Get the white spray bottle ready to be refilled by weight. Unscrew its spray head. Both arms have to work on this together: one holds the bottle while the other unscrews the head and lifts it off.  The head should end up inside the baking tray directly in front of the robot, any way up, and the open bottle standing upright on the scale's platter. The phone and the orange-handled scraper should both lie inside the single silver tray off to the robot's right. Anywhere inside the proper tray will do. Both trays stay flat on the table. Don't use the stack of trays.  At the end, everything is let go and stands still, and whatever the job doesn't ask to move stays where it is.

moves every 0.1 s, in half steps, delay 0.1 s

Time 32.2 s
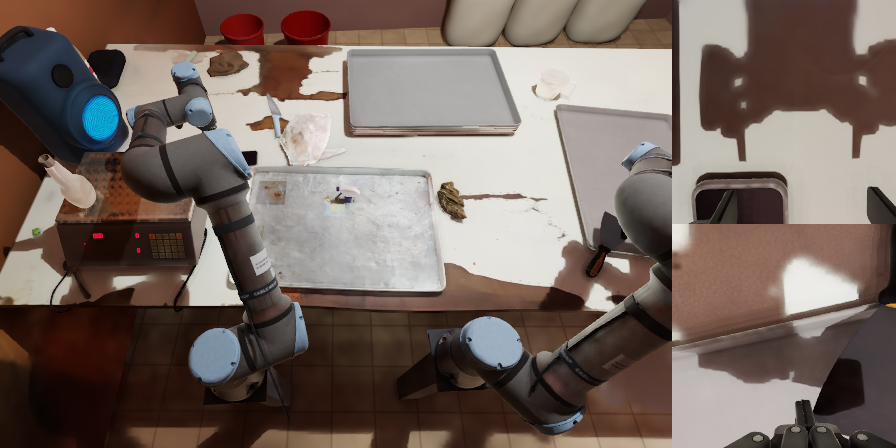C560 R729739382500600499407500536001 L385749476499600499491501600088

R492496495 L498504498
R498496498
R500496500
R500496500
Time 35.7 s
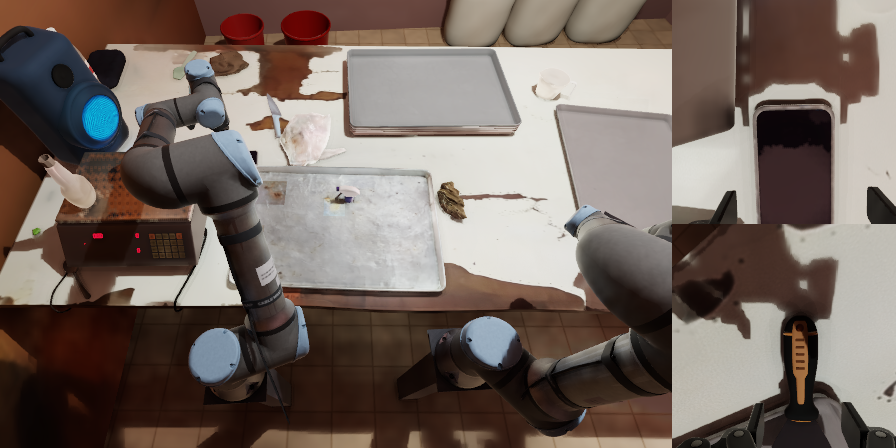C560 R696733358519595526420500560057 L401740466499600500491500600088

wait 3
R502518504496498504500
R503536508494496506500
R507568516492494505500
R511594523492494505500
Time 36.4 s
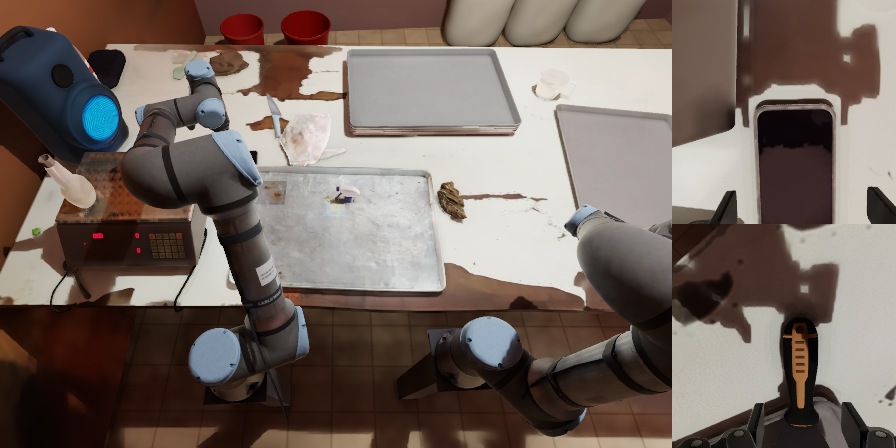C560 R696735359518595524420500560057 L401740466500600499491501600088

R512600525494494504500
R515598523496496502500
R513574517
R509554513
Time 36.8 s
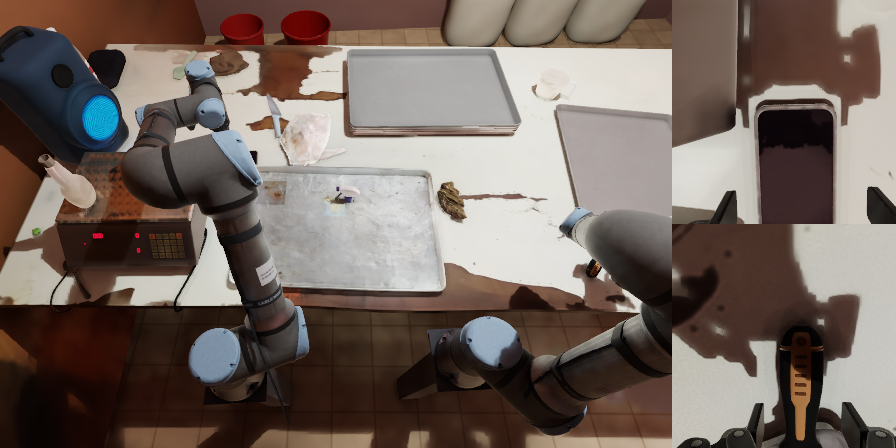C560 R697747361516596522419500558057 L401740466500600499491501600088

R505532508
R504518504
R502508502
R502504502
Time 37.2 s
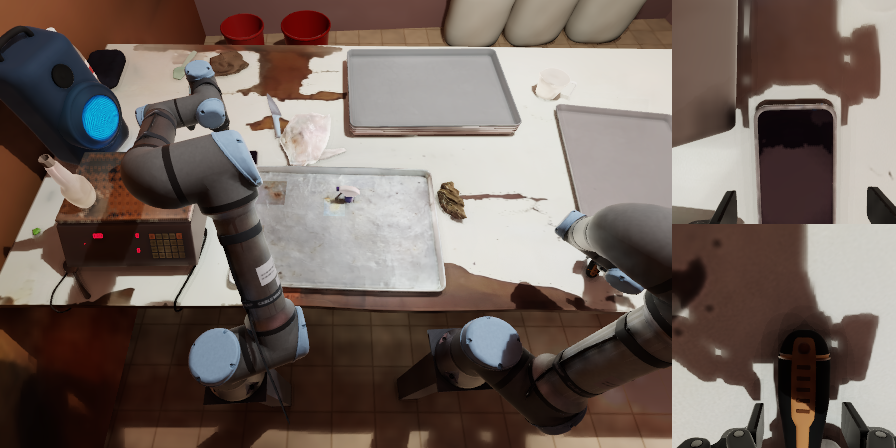C560 R698752363515596522418500558057 L401740466500600499491501600088

R502500500500500500460
R502500500500500500460
R502500500500500500460
hold
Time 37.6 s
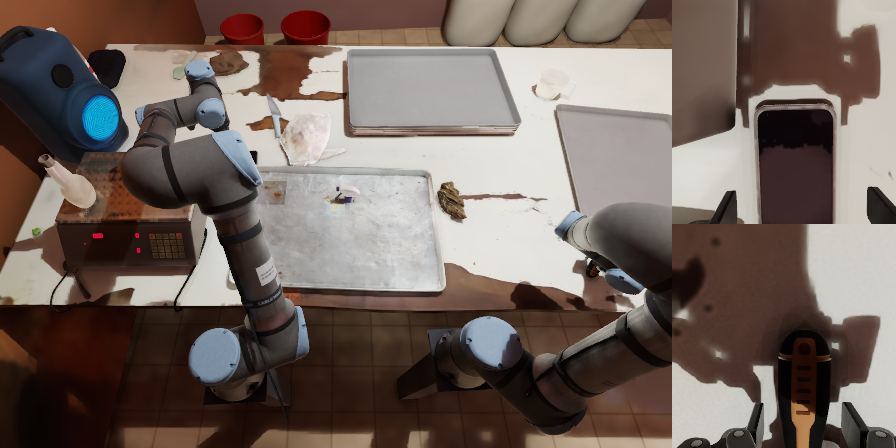C560 R698752363515596522418500558052 L401740466500600499491501600088

R500500500500500500460
R500500500500500500468
R500500500500500500469
R500500500500500500469
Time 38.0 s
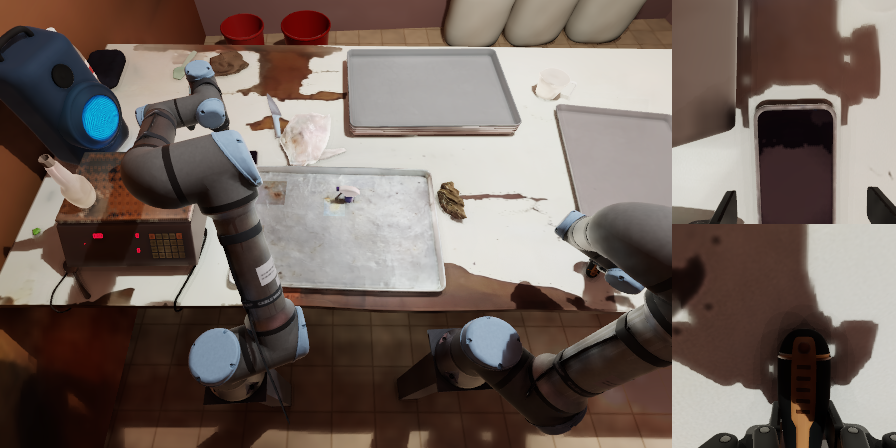C560 R698752363515596522418500558032 L401740466500600499491501600088

R500500500500500500469
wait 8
R500482500498500502490
R500464498496500504490
R504434500492500505490
R508408503488500507490
R529412514487496509490
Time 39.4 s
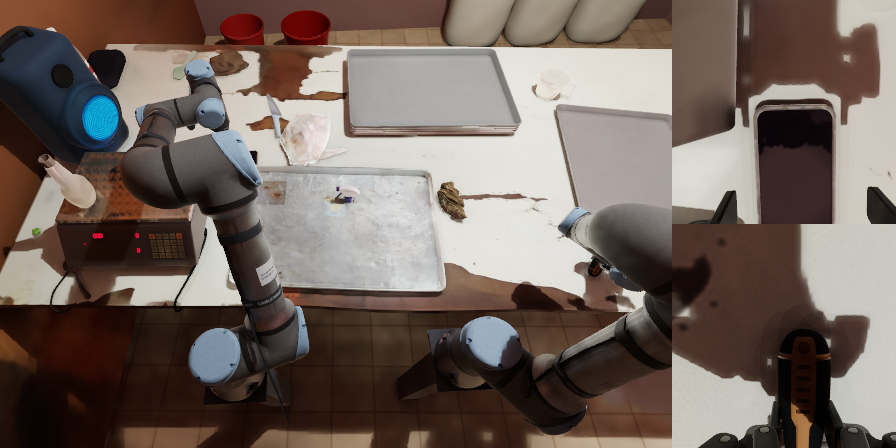C560 R698749363514597520418500558032 L401740466500600499491501600088

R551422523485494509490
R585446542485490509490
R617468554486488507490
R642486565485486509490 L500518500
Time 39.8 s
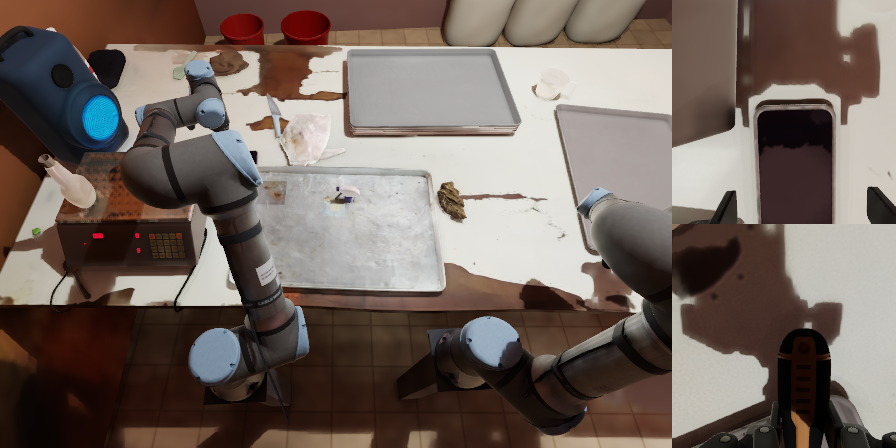C560 R704739366510598515417500556029 L401740466500600499491501600088

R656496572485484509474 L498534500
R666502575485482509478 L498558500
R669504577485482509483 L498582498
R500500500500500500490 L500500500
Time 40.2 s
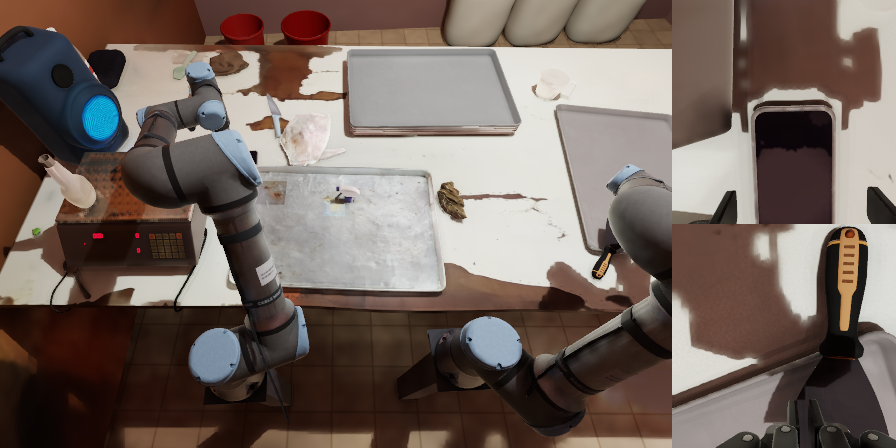C560 R722738374506599509414500550006 L400743466499600500491500600088

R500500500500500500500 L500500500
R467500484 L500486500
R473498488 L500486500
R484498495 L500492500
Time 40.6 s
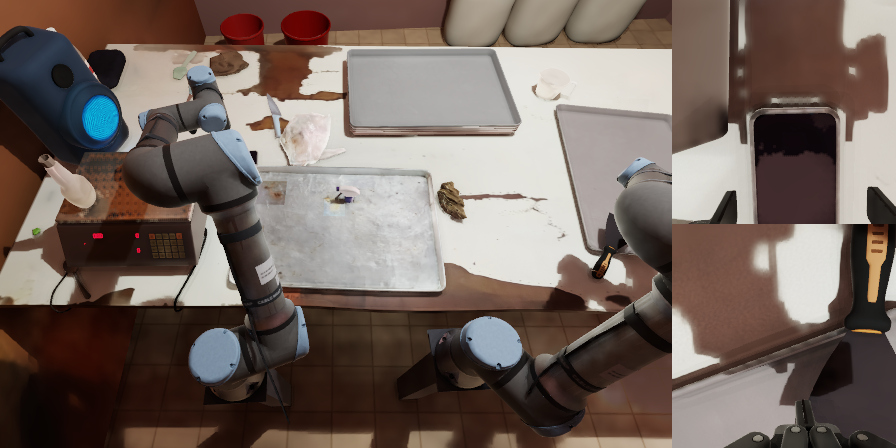C560 R726738376505600508413500549001 L400745466500600499491501600088

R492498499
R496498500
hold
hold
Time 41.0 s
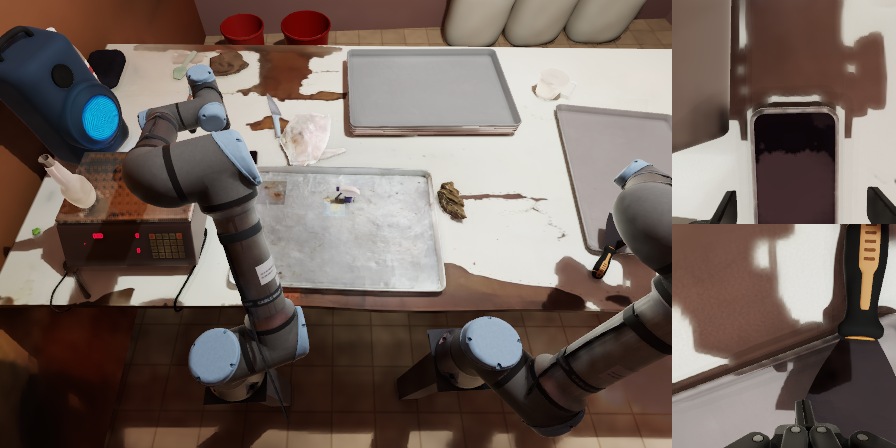C560 R724738375505600508413500550001 L400744466500600499491501600088

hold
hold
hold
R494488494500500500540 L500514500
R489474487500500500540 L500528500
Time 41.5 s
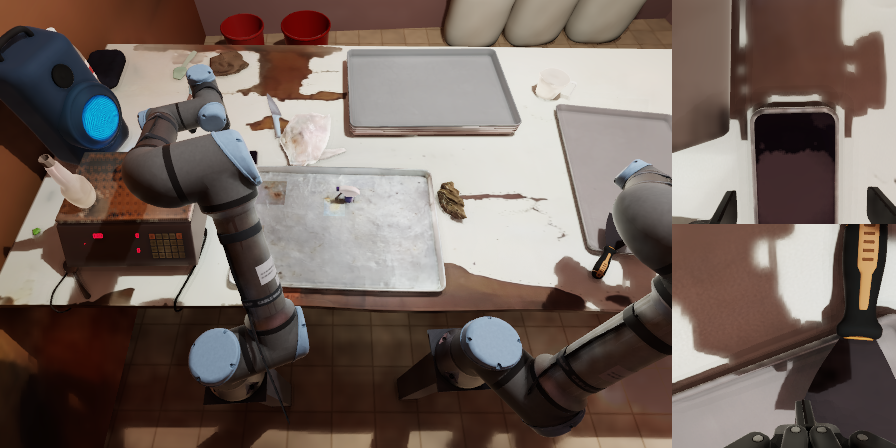C560 R724738375505600508413500550001 L400744466500600499491501600088

R471464476502500500540 L500550500
R458458463502502498540 L500572496500502500500
R433474448508504497540 L500580496
R412490432512508493532 L500578496
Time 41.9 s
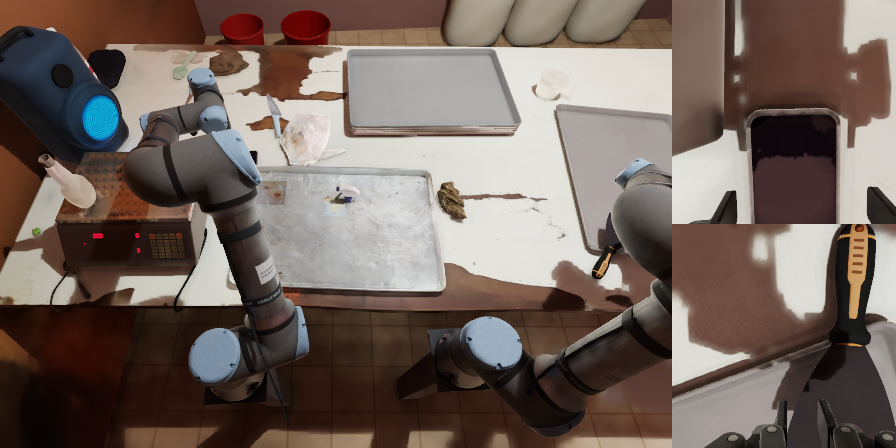C560 R721734373506599509413500550032 L400748466499600500491500600088

R395506421517510489517 L500564496
R381516412519512487515 L500550496
R389520419519512489512 L500534496
R398520427517512489500 L500522496
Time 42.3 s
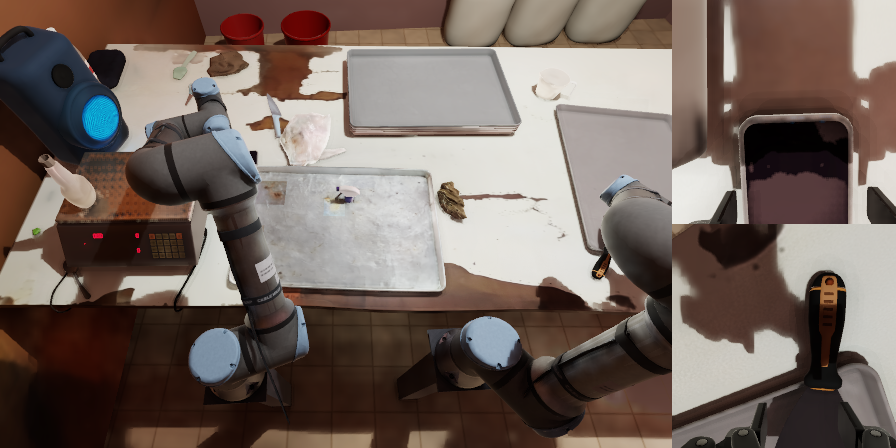C560 R710734364510598515415500553055 L400755466499600500492500600088

R423516445512508493500 L500516498
R446512460508506495500 L500512498
R467508476506504496500 L500510498
R481504487 L500506498
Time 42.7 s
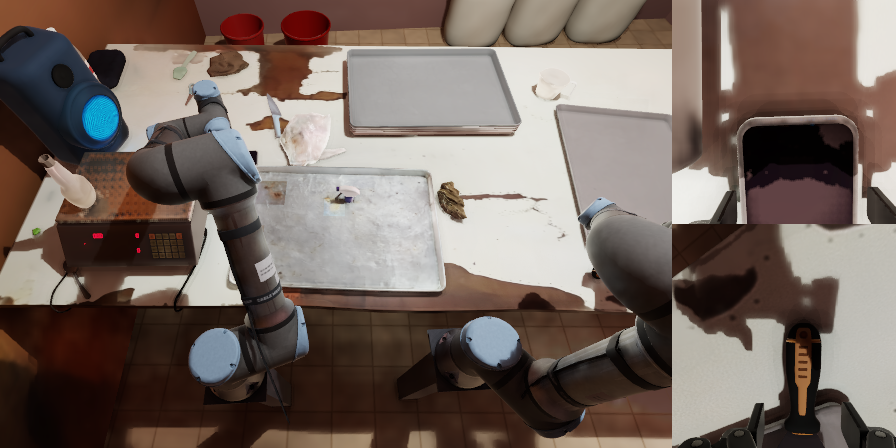C560 R700736357514597520417500556056 L400757466499600500492500600088

R490502493 L500502498500500500460
R494502496 L500500500500500500460
L500498500502500500460
hold
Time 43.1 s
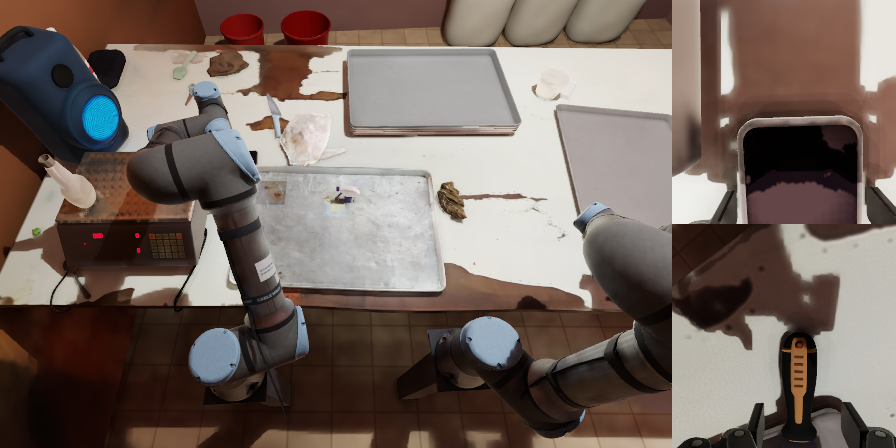C560 R698736356515597521418500557056 L400757466499600500492500600082

L500498500502500500460
L500498500500500500460
L500498500500500500460
hold
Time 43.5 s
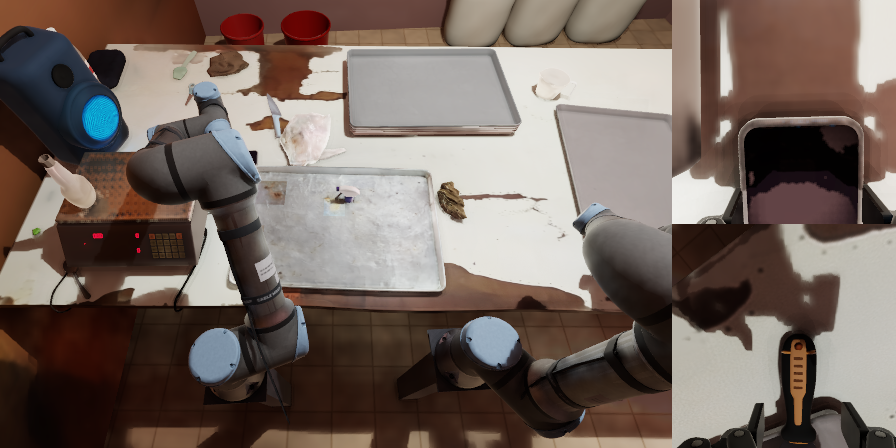C560 R698736356515597521418500557056 L400757466499600500492500600078

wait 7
R504512504
R506524506
R509546513
R513564517
R513578519
R513586521502500498500
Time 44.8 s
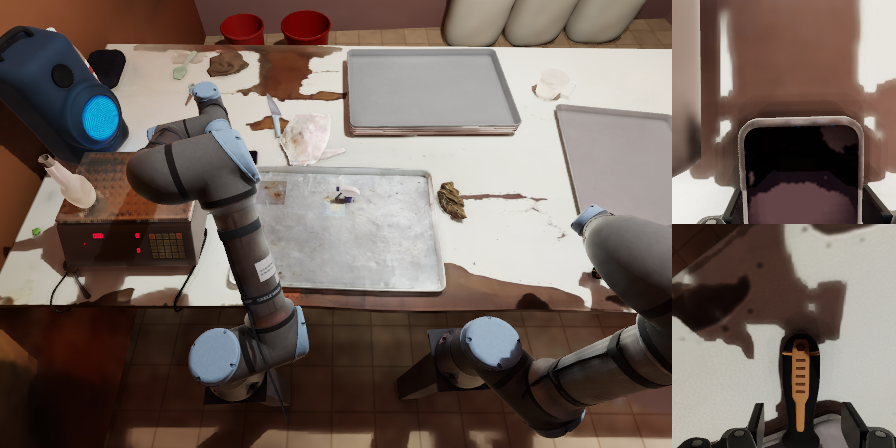C560 R699741357515597521418500557056 L400757466499600500492500600078

R511582521
R511574519
R507556514
R505542510
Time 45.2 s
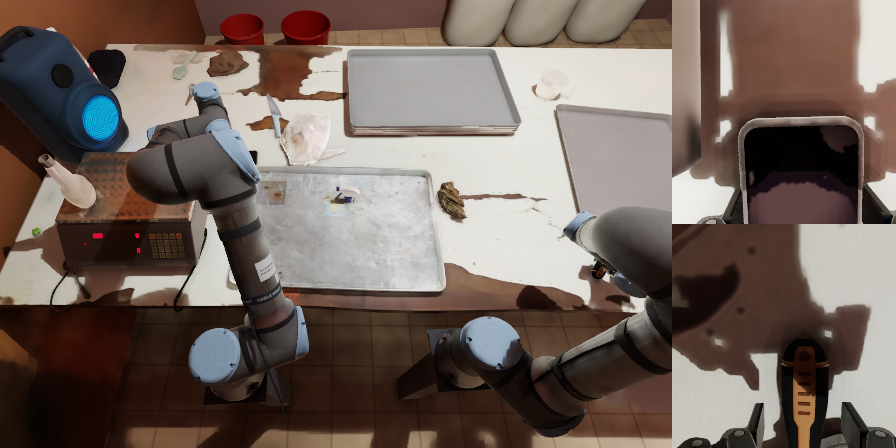C560 R701750359516596522418500557056 L400757466499600500492500600078

R502526506
R500516504
R498508502
R498506500
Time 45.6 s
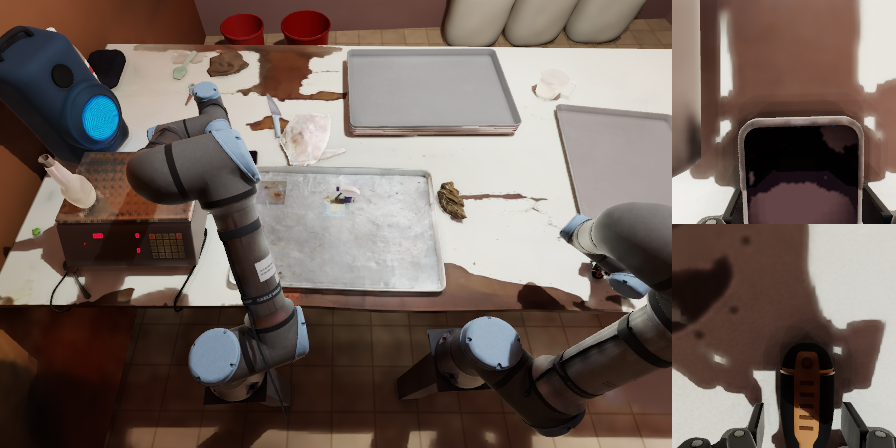C560 R701754360516596522418500557056 L400757466499600500492500600078

R498504500500498500460
R498502500500498500460
R498502500500498500460
hold
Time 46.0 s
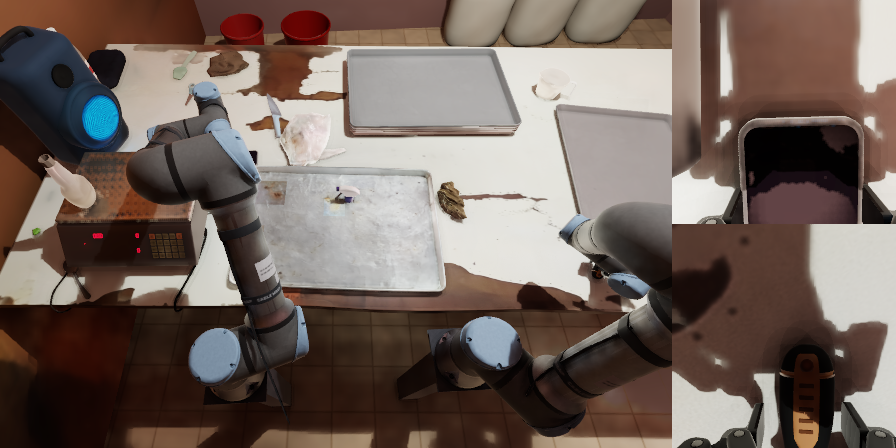C560 R701754360516596522418500557052 L400757466499600500492500600078

R500500500500500500460
R500500500500500500466
R500500500500500500466
R500500500500500500466
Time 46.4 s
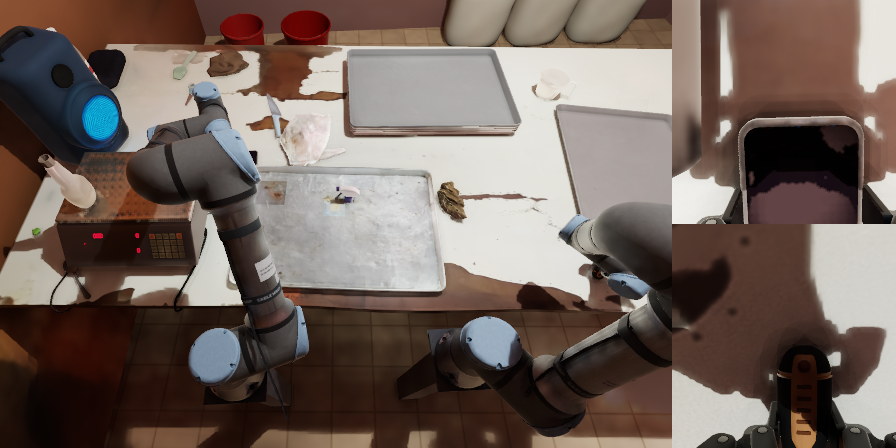C560 R701754360516596522417500556034 L400757466499600500492500600078

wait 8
R500490500496500504490
R500482500491500507490
R500478500490500507490
R502474500490500507490
R502478500492502505490
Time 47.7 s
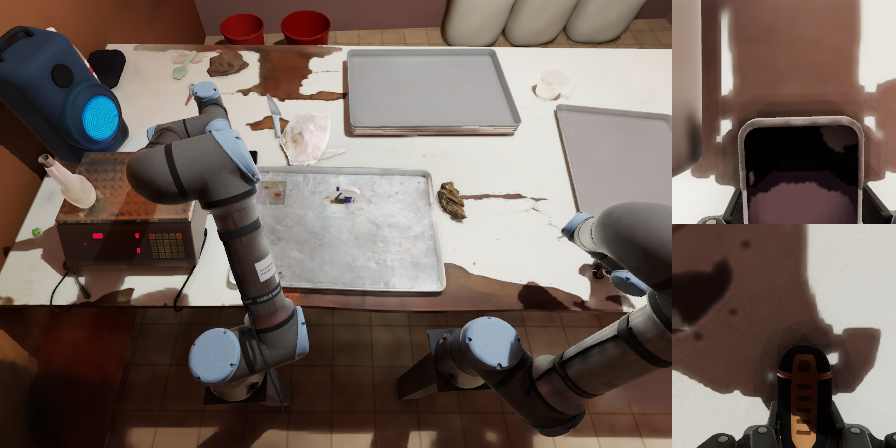C560 R701753360513597520417500556034 L400757465499600500492500600078

R502484500496502504490
R502490500
R502492502
R502494502
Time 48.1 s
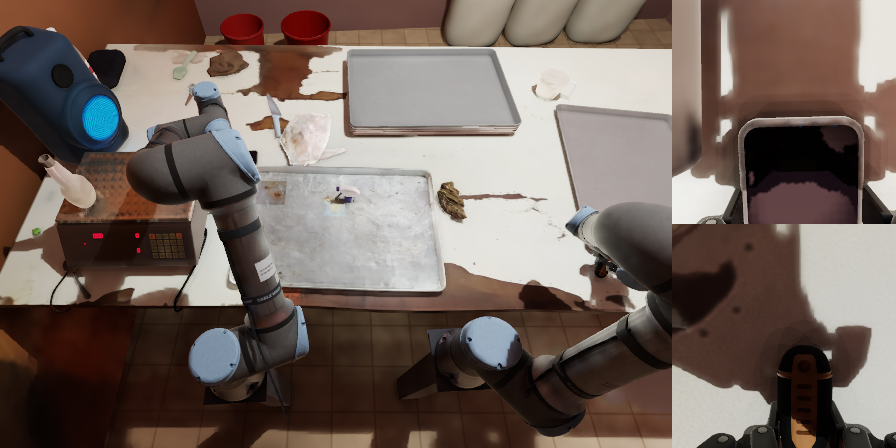C560 R701752360511598517418500557034 L400757466499600500492500600078

R502494502
R502496502
hold
hold
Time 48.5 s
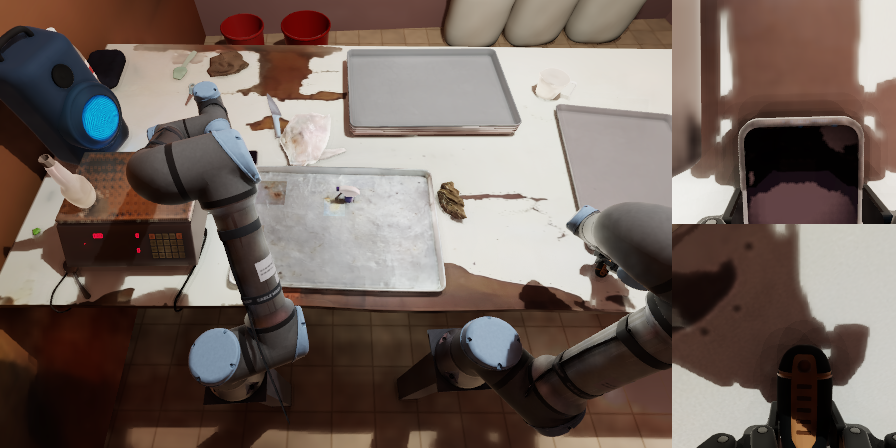C560 R701751360511598517418500557034 L400757466499600500492500600078

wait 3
R500484498496498502490
R500466498492496505490
R512458505488494507490
R521454511486494507490
R556466530486492507490
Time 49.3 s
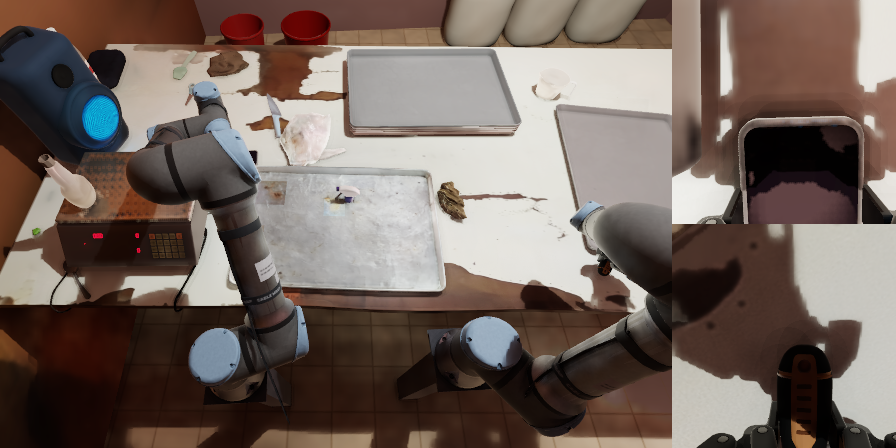C560 R702748360510598515417500556034 L400757466499600500492500600078

R587478548488492507490
R618490566488490507490
R643500577488490507490
R657504584490490507490
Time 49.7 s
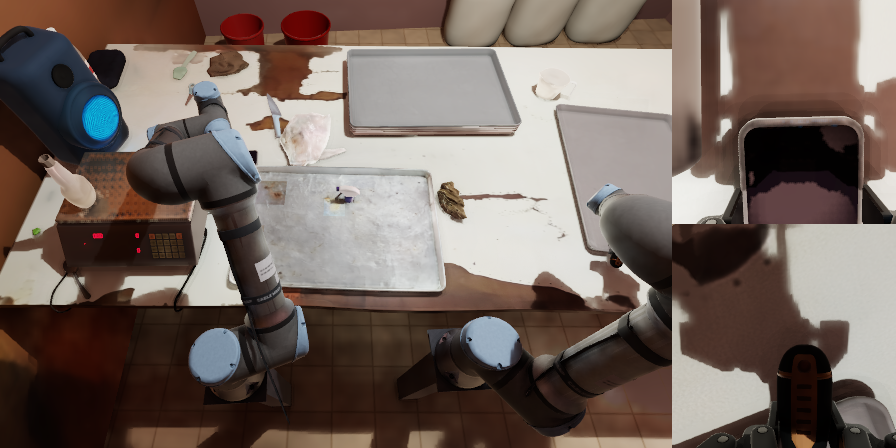C560 R711744366507599510415500553034 L400757466499600500492500600078

R665506589490490507490
R668508591490490507490
R670508593488490507490
R665508589488490505490
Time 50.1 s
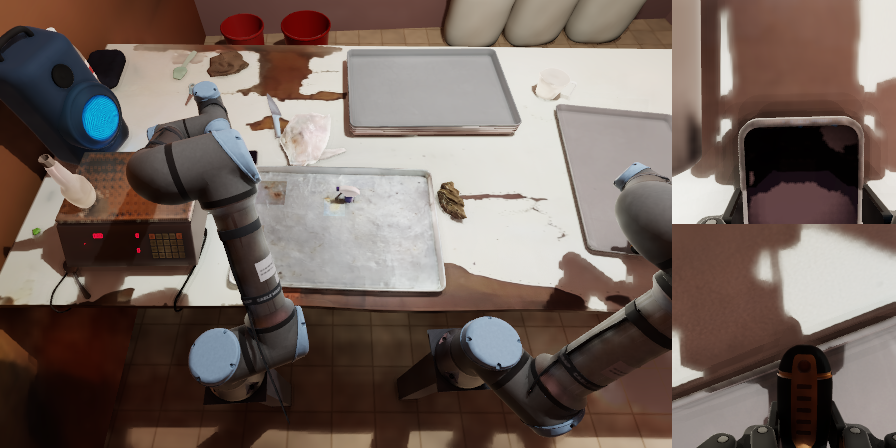C560 R730744377503600506413500550034 L400757466499600500492500600078

R657508584490490505490
R632516569492492505490
R609526557492492503490
R574544537494494504490
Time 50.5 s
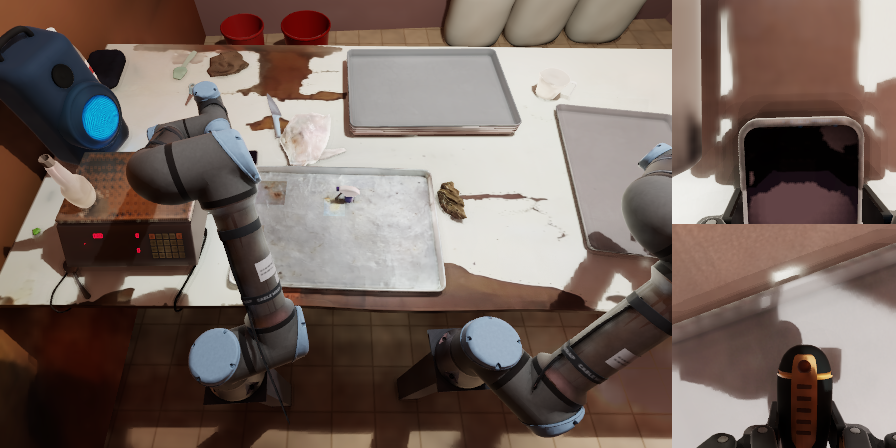C560 R749745388501600502411500546034 L400757466499600500492500600078

R547558523496496502490
R525558510
R514554503
R508540501
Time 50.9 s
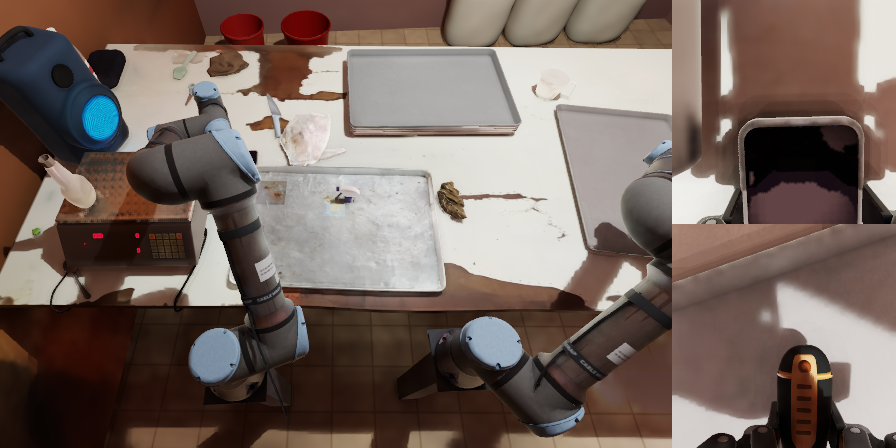C560 R756750392500600500410500544034 L400757466499600500492500600078

R504526498
R502516498
R502510496
R500508496
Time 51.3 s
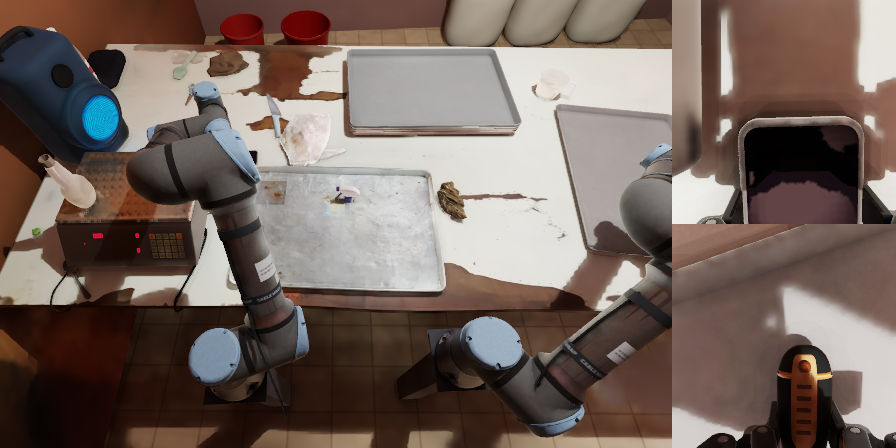C560 R756753392500600500410500544034 L400757466499600500492500600078

R500508496
R500506496
R500504498
R500504498
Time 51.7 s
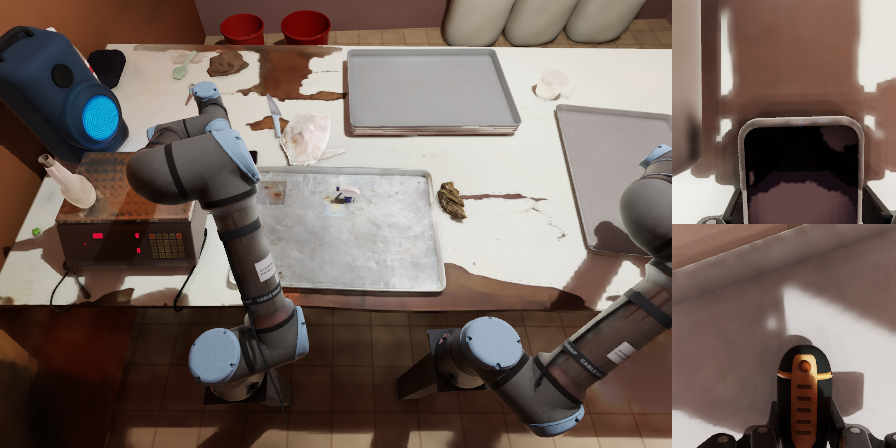C560 R757754392500600500410500544034 L400757466499600500492500600078

hold
hold
hold
hold
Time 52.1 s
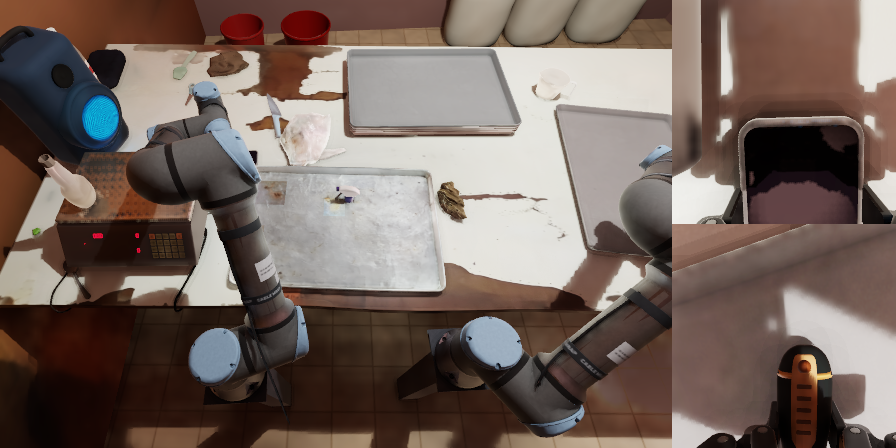C560 R757754391500600500410500544034 L400757466499600500492500600078

hold
R500498500500500500519 L504484500
R500498500500500500519 L506468500
R500480500500500500518 L516434499
R500464500500500500518 L526404500
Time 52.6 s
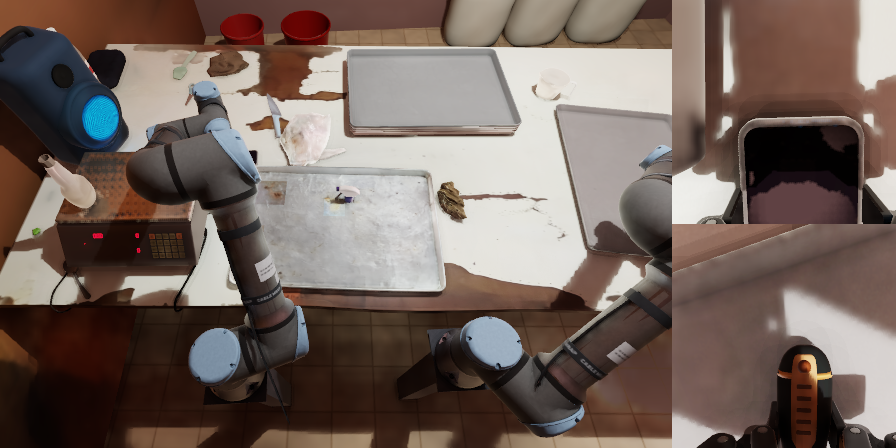C560 R756754391500600500410500544034 L400756465499600500492500600078

R498424502500502500518 L549398491500504500490
R494388502 L567402480500506500490
R474380502500506502536 L603420463500512500490
R452380505500510504536 L630438444500516500490
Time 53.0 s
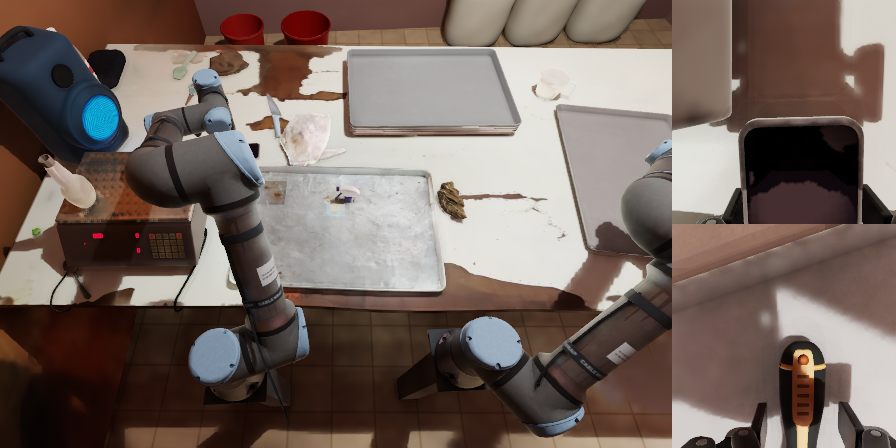C560 R756748391500600499410500545052 L405745464499600500493500600078

R409400508497520510536 L657452430500520500490
R371420510495528514536 L673458421500524500490
R333436509495536518528 L684460416500526500490
R309446510493542520512 L690462414500526500490
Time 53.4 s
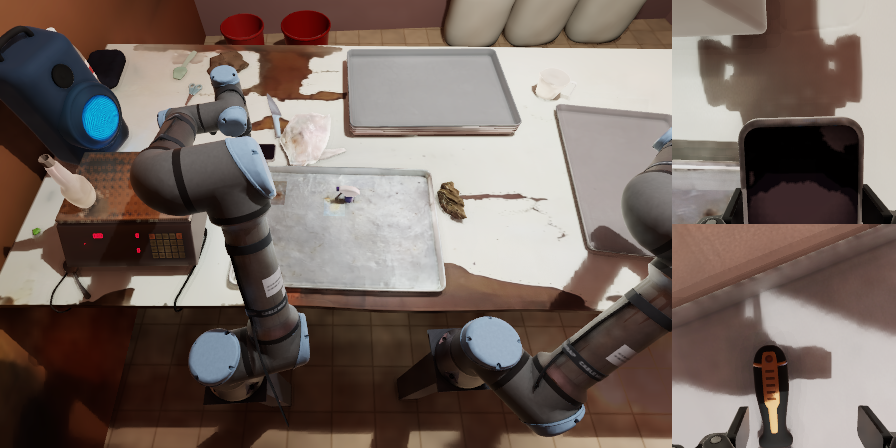C560 R747735392496600498414498551082 L423738457499600500501500600078

R293450509493544522500 L692464412500526500490
R283454508493546522500 L694464410500526500490
R279454508492548524500 L694464410500526500490
R277456510492548524500 L694464410500526500490
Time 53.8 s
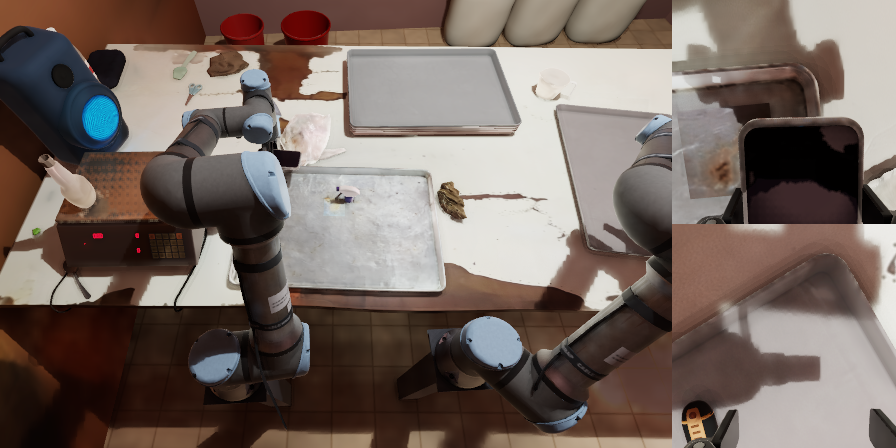C560 R724729393487599497425492565088 L446734447499600500512500599078

R277456510492548524500 L694464410500526500490
R277456510492548524500 L694464408500526500490
R277456510490548523500 L694464408500526500490
R277456510490548523500 L694464408500526500490
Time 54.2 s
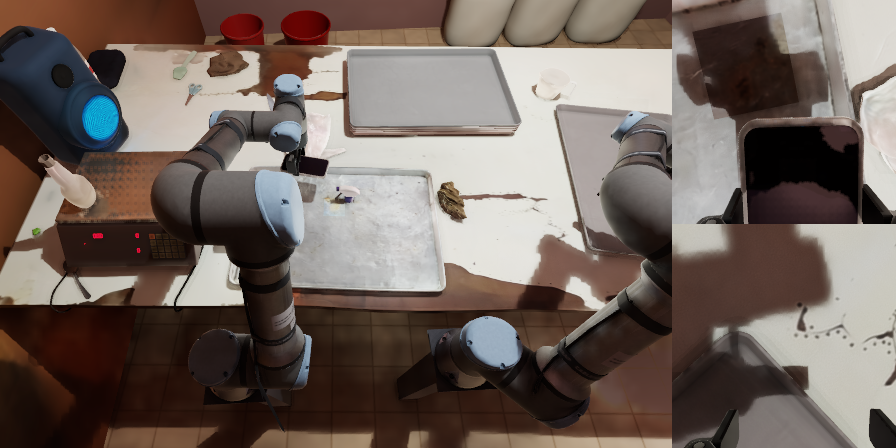C560 R697724394477597498440488579088 L469729436499600500522500597078

R277456508490548523500 L694464408500526500490
R277456508492548524500 L694464408500526500490
R277456508492548524500 L686466412500526500490
R277456510492548524500 L676466419500524500490
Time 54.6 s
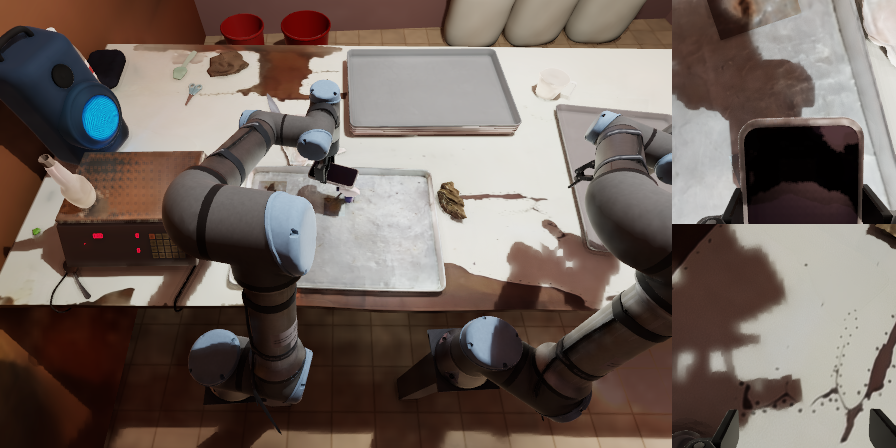C560 R670719396467595500459486590088 L492725425499600500533500595078

R277456510492548524500 L651470432500520500490
R279456510492548524500 L628474442500518500490
R279456510492548524500 L593480458500512500490
R279456510492548524500 L566486470500508500490
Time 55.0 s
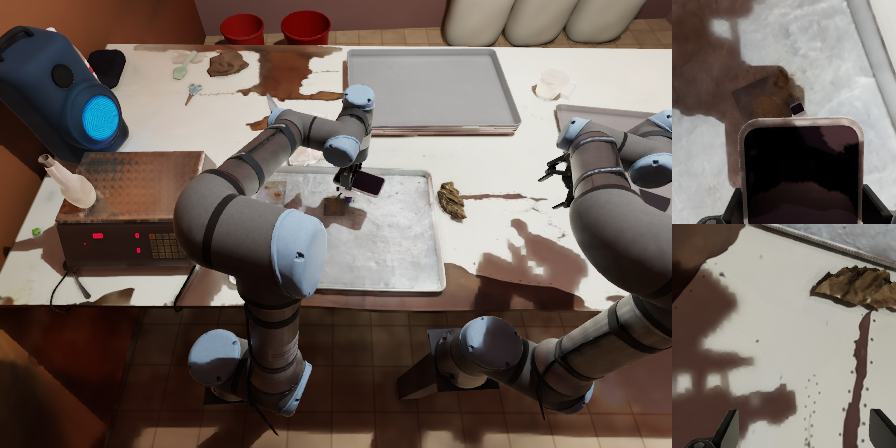C560 R644714397459591504479486597088 L511722417499600500541500591078

R279456510492548524500 L541494481
R277456510490548523500 L525498490
R277456508490548523500 L512500495
R277456508490548523500 L506502498
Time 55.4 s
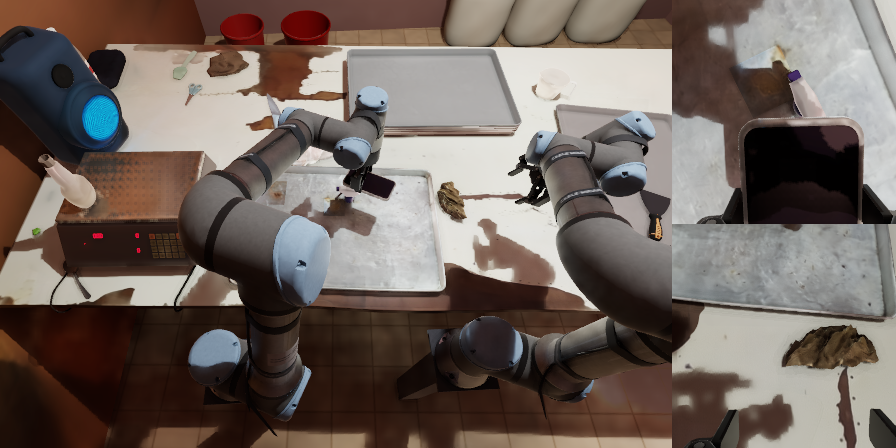C560 R617708399452587511500488599088 L517720414499600500543500590078

R279456508492548524500 L504502500
R279456508492548524500
R279458508492548524500
R279458508492546526500
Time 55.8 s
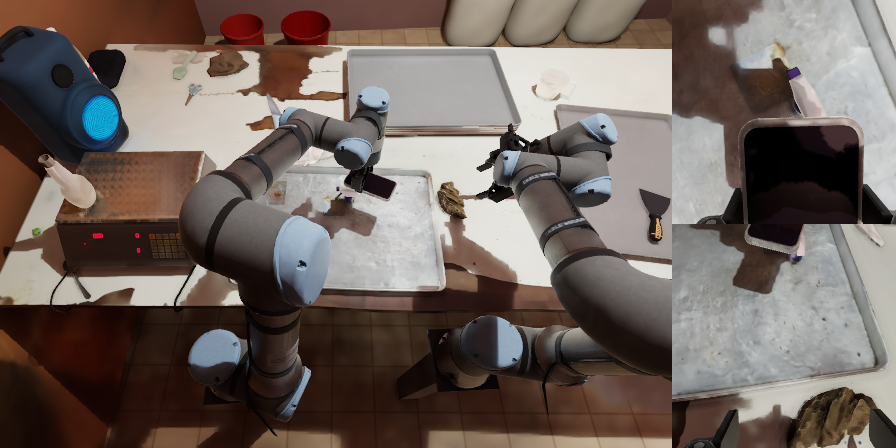C560 R591703400447583518521493597088 L517720414499600500543500590078

R279476510495542522500
R279492512495536520500
R289518514497526514500
R301540515497518510500
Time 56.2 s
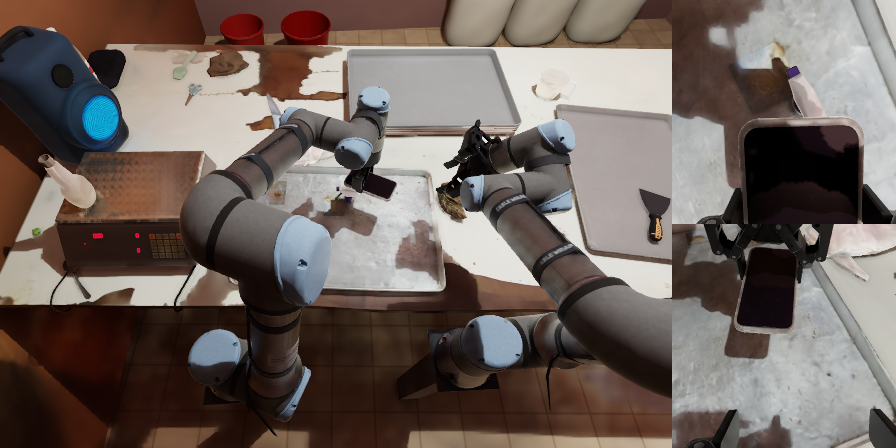C560 R565700402444579526539498592088 L518721414499600500543500590078

R329548513497510508500
R355552513500506504500
R395542509
R425532507
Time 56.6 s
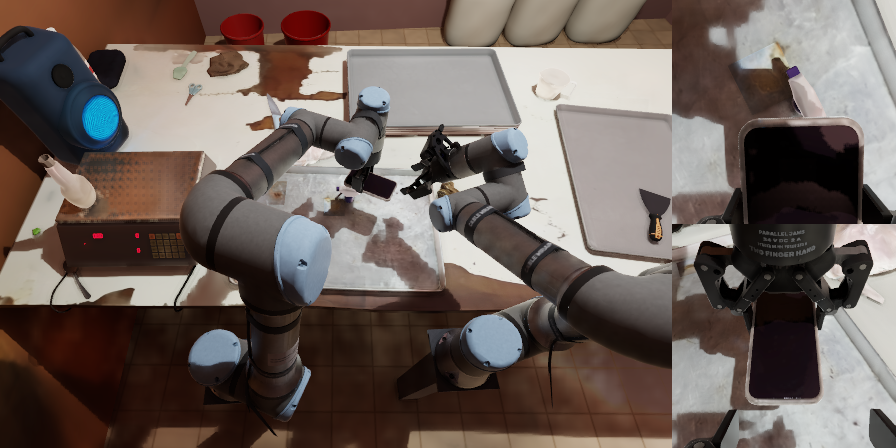C560 R543705404443577528544500590088 L518721414499600500543500590078

R454520503
R474512500
R486506499
R494504500
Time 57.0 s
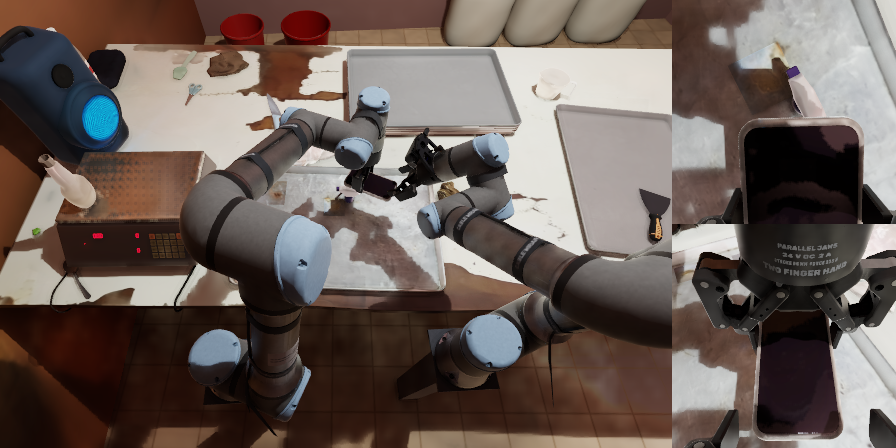C560 R536708405443577529545500590088 L518721414499600500543500590078

R496502500
hold
hold
hold
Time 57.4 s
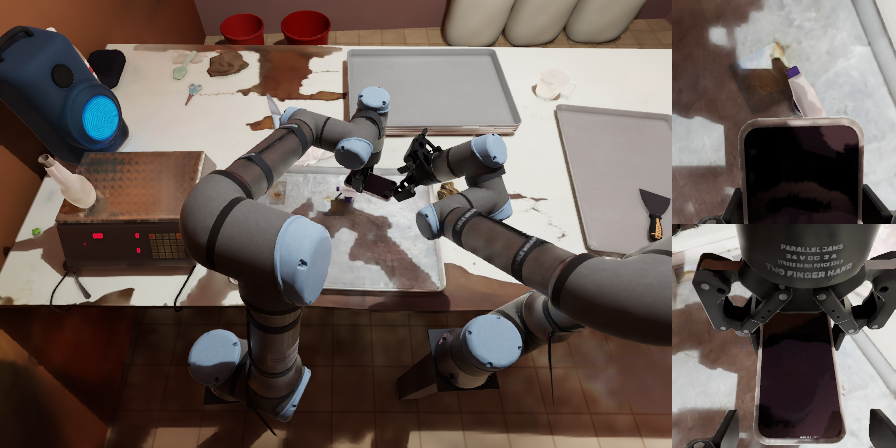C560 R536708405443577529545500590088 L518721414499600500543500590078

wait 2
R494510504
R486520507
R473536514
R463550518
R459554519
R459554519
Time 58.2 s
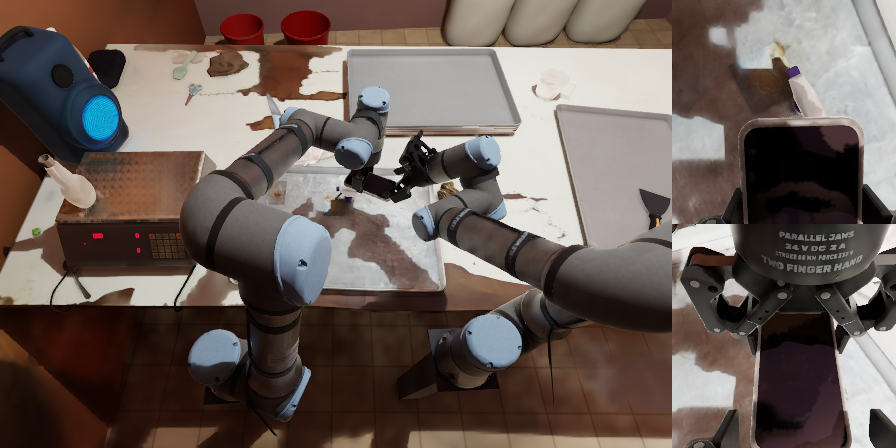C560 R533712406443577529545500590088 L518721414499600500543500590078

R467542516
R475532510
R484520507
R492510503
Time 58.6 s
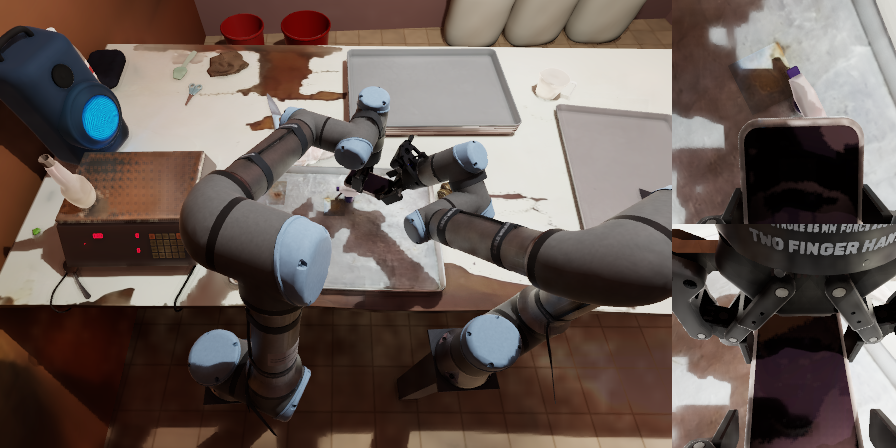C560 R529717408443577529545500590088 L518720414499600500543500590078

R496506502
hold
R498502500498500500460
R500500500498500500460
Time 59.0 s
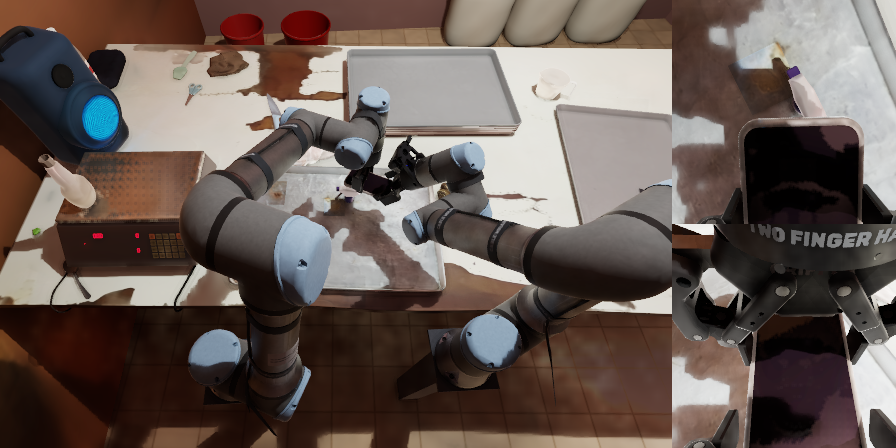C560 R528718408443577529545500590088 L518720414499600500543500590078

R500500500498500500460
hold
R500498502500500500460
R500498500500500500460
